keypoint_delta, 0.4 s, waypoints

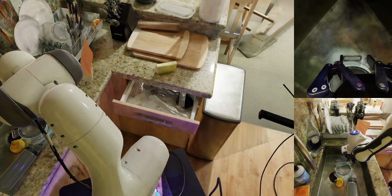R -502 940 575, 2 100 2, 49 0 -87, 64. Camera 1003, 1 80 61, 100 -1 0

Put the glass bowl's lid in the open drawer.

R494514506498500493493499500
